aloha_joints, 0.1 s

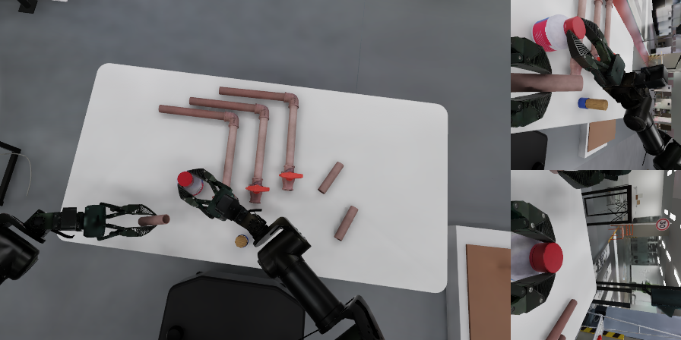R joints -31 -15 59 -75 -27 -1 16, 486 177 99, 43 88 -21, 90 -44 0, 42. L joints -29 76 -66 -87 49 -29 -51, 359 239 113, 16 -89 -42, -98 -18 0, 25. Camera 358 -42 964, 20 3 -98, 14 -99 0
[-0.500, 1.320, -1.160, -1.518, 0.848, -0.503, -0.887, 0.26, -0.537, -0.269, 1.030, -1.315, -0.466, -0.014, 0.279, 0.44]

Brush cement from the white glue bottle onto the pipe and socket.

[-0.500, 1.320, -1.160, -1.518, 0.848, -0.503, -0.887, 0.00, -0.542, -0.294, 1.024, -1.390, -0.480, 0.044, 0.266, 0.00]
